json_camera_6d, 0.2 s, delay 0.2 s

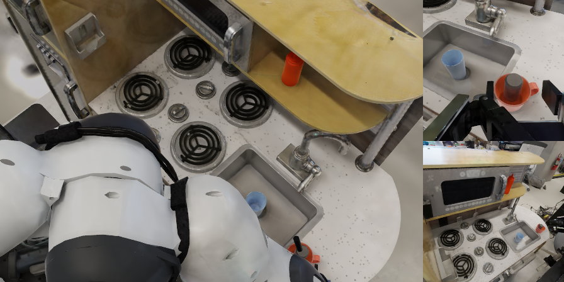R 177 247 1050, 24 -47 85, 96 27 -12, 58. Camera 1155, 0 -43 -90
{"arm": {"position": [0.177, 0.247, 1.050], "rotation": [0.176, -0.840, -0.513, 0.956, 0.271, -0.116], "gripper": 0.058}}

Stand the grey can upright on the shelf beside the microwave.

{"arm": {"position": [0.185, 0.235, 1.079], "rotation": [0.180, -0.841, -0.510, 0.953, 0.277, -0.120], "gripper": 0.058}}
